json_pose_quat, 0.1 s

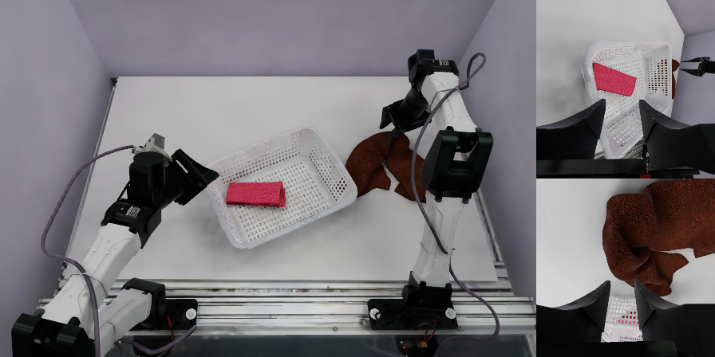R 477 -304 102, 14 0 -99, -93 -35 -13, 34. L 279 182 175, 76 -37 -53, 17 -68 72, 44. Camera -166 32 953, 50 0 -87, 0 -100 0
{"right": {"position": [0.477, -0.304, 0.102], "rotation": [0.041, -0.821, 0.567, -0.055], "gripper": 0.034}, "left": {"position": [0.279, 0.182, 0.175], "rotation": [0.324, 0.843, 0.239, 0.357], "gripper": 0.044}}

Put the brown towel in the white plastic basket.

{"right": {"position": [0.481, -0.306, 0.066], "rotation": [0.039, -0.827, 0.559, -0.048], "gripper": 0.035}, "left": {"position": [0.280, 0.211, 0.209], "rotation": [0.323, 0.845, 0.097, 0.415], "gripper": 0.045}}
